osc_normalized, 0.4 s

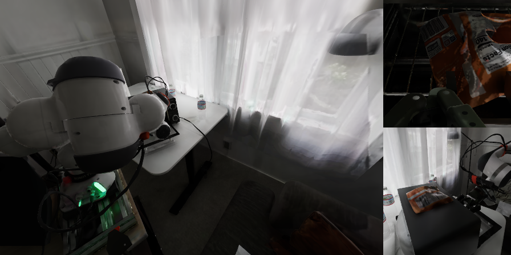R 359 237 122, 10 93 -35, 99 -11 -2, 46. Camera 154 -578 657, 42 66 -62, 81 -58 -7

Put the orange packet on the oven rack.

[0.015, 0.104, 0.000, -0.007, -0.005, -0.009, -0.06]
